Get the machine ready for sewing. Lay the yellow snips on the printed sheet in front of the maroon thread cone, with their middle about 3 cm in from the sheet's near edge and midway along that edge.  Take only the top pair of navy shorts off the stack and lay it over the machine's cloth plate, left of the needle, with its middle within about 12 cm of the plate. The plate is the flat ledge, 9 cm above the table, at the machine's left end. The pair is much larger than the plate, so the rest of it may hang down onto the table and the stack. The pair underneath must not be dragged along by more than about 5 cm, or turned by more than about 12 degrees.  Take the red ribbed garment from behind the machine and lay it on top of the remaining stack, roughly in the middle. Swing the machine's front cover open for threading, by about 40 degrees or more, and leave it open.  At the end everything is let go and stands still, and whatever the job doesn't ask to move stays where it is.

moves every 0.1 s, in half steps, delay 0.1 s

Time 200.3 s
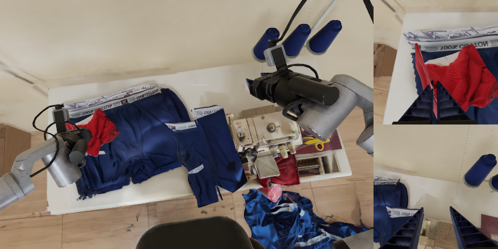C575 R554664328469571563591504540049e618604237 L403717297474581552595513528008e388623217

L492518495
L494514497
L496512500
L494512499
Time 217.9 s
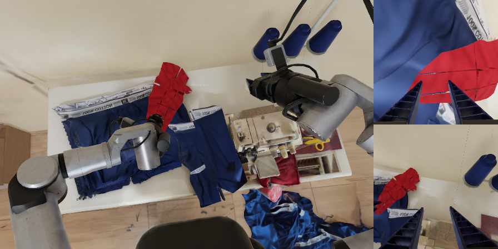C575 R554664328469571563591504540049e618604237 L473732307491588547535459584048e422644248

L502512496
L500500500
hold
hold
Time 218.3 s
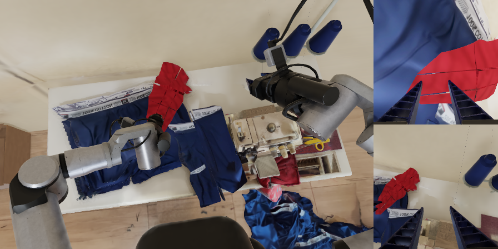C575 R554664328469571563591504540049e618604237 L473732308492588547535459584048e422644248

hold
hold
L499492492
L497482486
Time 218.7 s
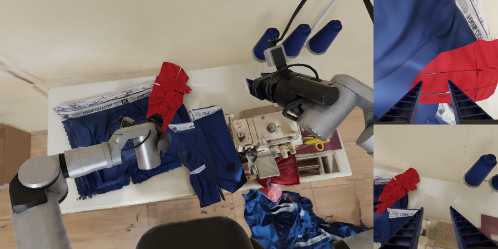C575 R554664328469571563591504540049e618604237 L473732307492588546535459584048e422644248

L496486483500500500508
L498496484498500500508
L496502483
L497502490
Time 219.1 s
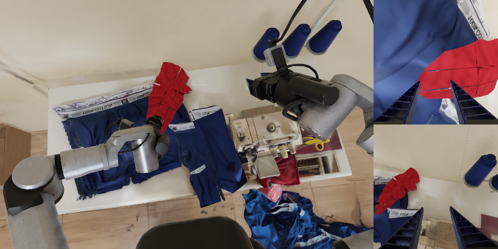C575 R554664328469571563591504540049e618604237 L472730304492589546536460584056e420643247

L497502492498500502506
L497502490498500502506
L497502488
L497504488
